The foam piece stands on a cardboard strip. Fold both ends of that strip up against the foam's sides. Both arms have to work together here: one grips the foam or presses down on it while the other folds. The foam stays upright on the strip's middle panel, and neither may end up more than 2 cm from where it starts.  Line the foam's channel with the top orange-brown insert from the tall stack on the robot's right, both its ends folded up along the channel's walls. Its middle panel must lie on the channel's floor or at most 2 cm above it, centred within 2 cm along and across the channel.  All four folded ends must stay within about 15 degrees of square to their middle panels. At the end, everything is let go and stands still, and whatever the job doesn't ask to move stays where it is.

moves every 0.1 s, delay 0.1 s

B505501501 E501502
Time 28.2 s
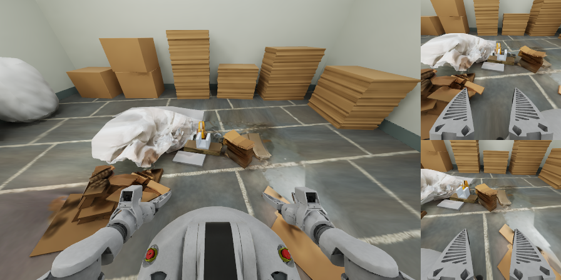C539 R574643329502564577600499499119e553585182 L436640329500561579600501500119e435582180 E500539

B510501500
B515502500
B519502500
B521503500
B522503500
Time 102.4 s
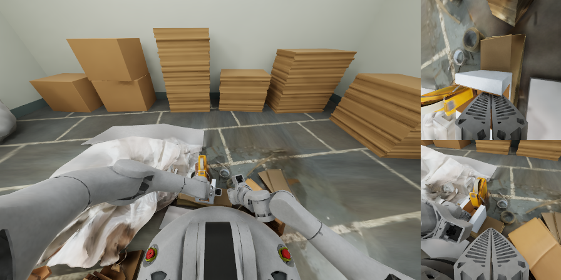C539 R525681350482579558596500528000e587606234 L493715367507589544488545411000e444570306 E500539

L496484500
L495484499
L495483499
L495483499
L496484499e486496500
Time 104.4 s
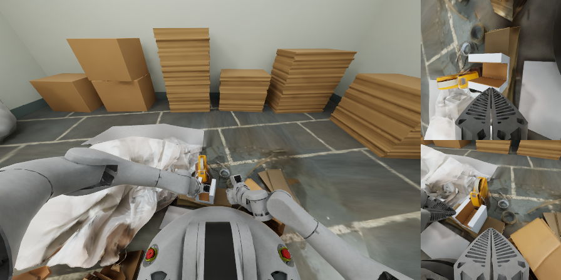C539 R523682351482579558596501528000e585606235 L475699363506588546489547412000e421560306 E500539

R495501505 L485498503502501500500
R495501505 L485498503e486499494
R497501505500501500500 L487499502
R495502506 L487501499
R493502507 L487502499
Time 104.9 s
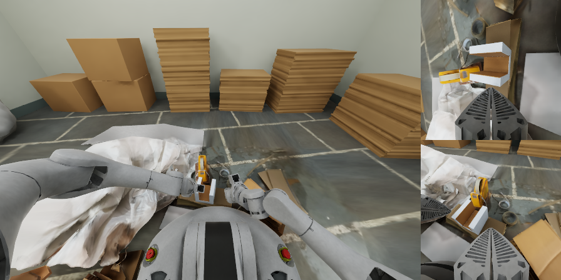C539 R521683352482580558596501528000e583607237 L469699364507587548488548413000e416559304 E500539

R493502508 L485502500501500500500
R493503508 L484502502
R493503508 L484502502
R492502509 L484501502
R495500507e490502503 L488500503
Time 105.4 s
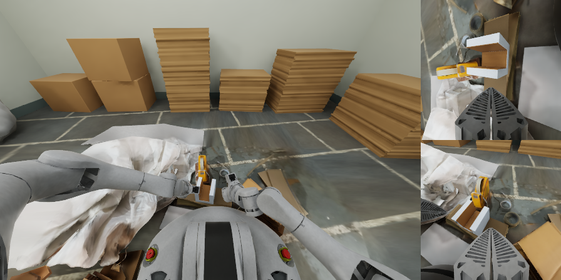C539 R518685355483580558596501528000e579608239 L462700364507587548488549413000e412558302 E500539

R494501507e489502503 L488502504
R492504506500501500500 L487505504501501500500
R491505506 L484507504
R491502508 L484507503
R492502510 L484507502
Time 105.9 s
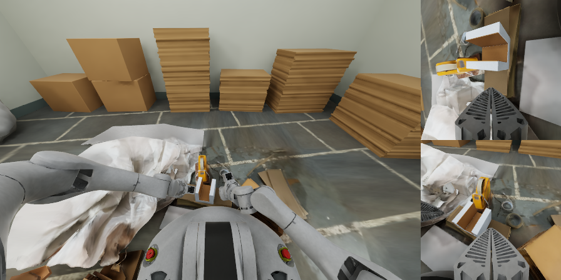C539 R514687358483580558596501527000e574609241 L456702366508587549487550414000e410558301 E500539

R492502510 L485508501
R492502510 L486510501
R491502509 L487511501e497508494
R491502509501501500500 L487512501e498509494
R491501509 L487513500
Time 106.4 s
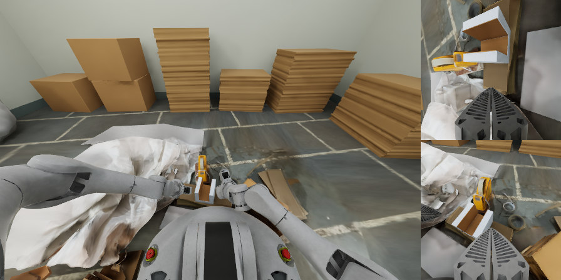C539 R510689361484580558596500527000e571609244 L451706367508587549487550414000e409560299 E500539

R491501509 L487513500
R492502509 L489511502
R494501508 L493508502
R494501507 L493509502
R493501507 L492510502
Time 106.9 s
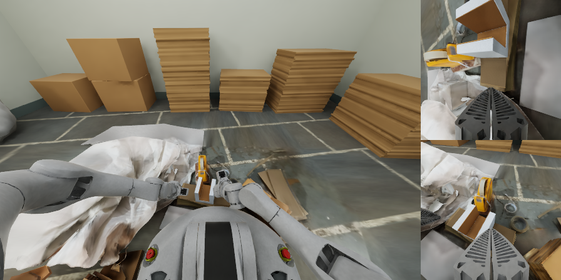C539 R507690363484580558596500526000e567609247 L446711368507587549487550414000e410563298 E500539

R492502508500501501500 L490512502
R492502509 L491512503
R491502508 L491511503
R492502508 L491511503
R494500506 L493508503
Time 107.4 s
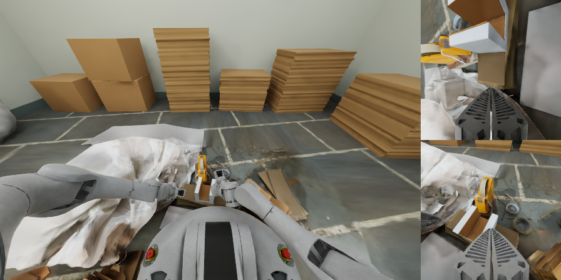C539 R504692366484580558597501525000e564609249 L441717369507587549487549414000e412566298 E500539

R495501506 L494509502
R495503506 L494510503
R495503506 L493512502
R495503506 L494511502
R495502506 L495510502
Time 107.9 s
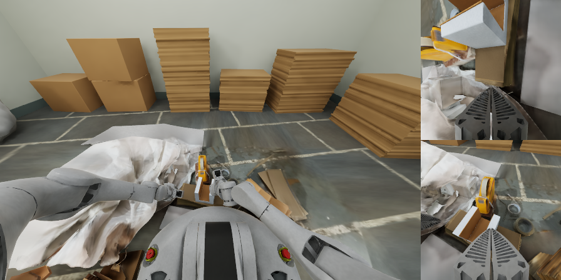C539 R502694367484580558597501525000e562609251 L437722370507587549487549414000e414570297 E500539

R496501505 L496507502
R497502504 L498507501
R497503503 L498507501
R498503503 L499508501
R498502503 L499507501
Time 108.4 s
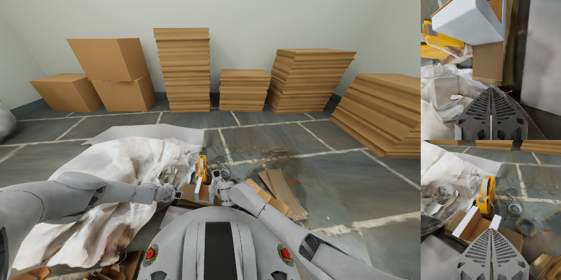C539 R501696368484580558597501525000e561609252 L436726371507587549487549414000e417573297 E500539

R499502503 L499506501
R499502503 L499505501
R499501503 L499505501
R498500503 L500504501
R498501503 L500504501
